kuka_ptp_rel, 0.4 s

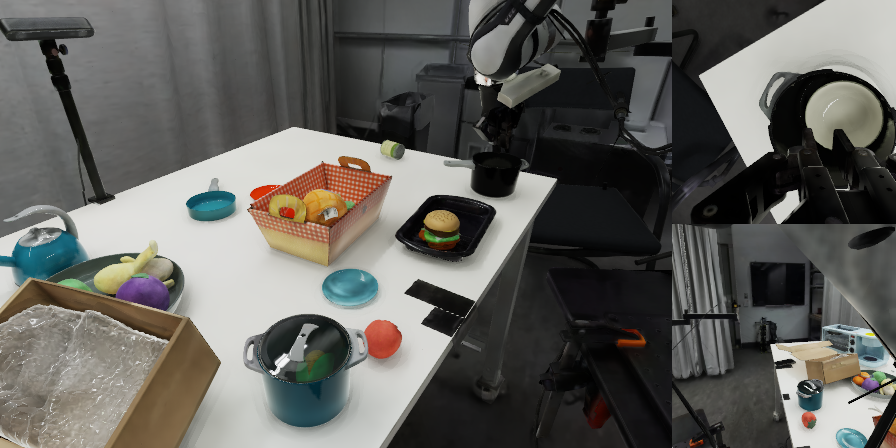R joints -57 33 -9 -105 -18 139 5, 227 -622 120, -24 -18 -95, 78 55 -30, 20. Camera 482 397 459, 12 -87 -48, -99 -13 -2

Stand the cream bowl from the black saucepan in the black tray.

PTP_REL {A1 0.06, A2 0.09, A3 -0.10, A4 0.06, A5 0.09, A6 0.03, A7 -0.08}
GRIP(19.9)
